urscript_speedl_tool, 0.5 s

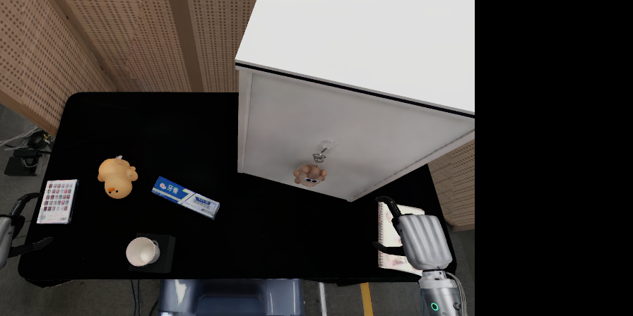R 343 624 85, -47 80 36, 6 -38 92, 96, tips -12 78 136, -17 158 142, -21 85 84, -35 80 71, -51 87 61. L -448 604 92, 30 82 49, -14 -48 87, 95, tips -18 81 135, -13 161 136, 6 84 83, 22 84 71, 39 90 64. Camera 886, 0 93 38, 100 -1 0

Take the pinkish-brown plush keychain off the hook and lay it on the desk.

speedl(in_tool([0.050, 0.011, 0.026, 0.04, -0.27, -0.39]), a=5) # right
rq_move(0) # right
set_thumb([0.000, 0.000, 0.000]) # right
set_index([0.000, 0.000, 0.000]) # right
set_middle([0.000, 0.000, 0.000]) # right
set_ring([0.000, 0.000, 0.000]) # right
set_little([0.000, 0.000, 0.000]) # right
speedl(in_tool([0.028, 0.025, 0.074, -0.12, 0.00, -0.47]), a=5) # left
rq_move(0) # left
set_thumb([0.000, 0.000, 0.000]) # left
set_index([0.000, 0.000, 0.000]) # left
set_middle([0.000, 0.000, 0.000]) # left
set_ring([0.000, 0.000, 0.000]) # left
set_little([0.000, 0.000, 0.000]) # left
